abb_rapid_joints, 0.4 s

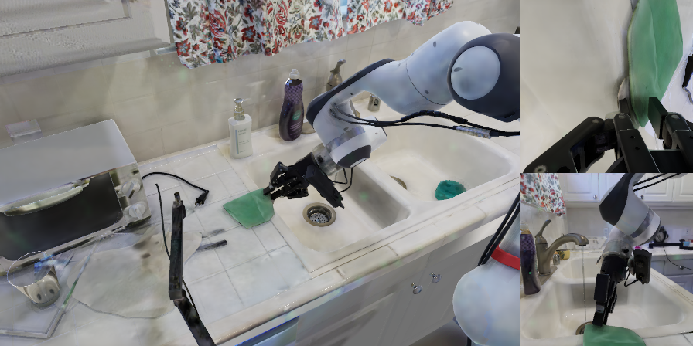R joints -2 29 28 -122 73 144 -44, 508 367 219, -2 77 -63, -1 63 77, 25. Camera -280 407 957, 77 -1 -64, -1 -100 0
MoveAbsJ [-1.8,28.7,27.6,-121.6,73.0,144.3,-43.7], vmax, fine, tool0;
g_MoveTo 25.2;

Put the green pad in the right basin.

MoveAbsJ [-1.1,29.8,27.5,-120.7,72.6,145.5,-43.6], vmax, fine, tool0;
g_MoveTo 0.2;
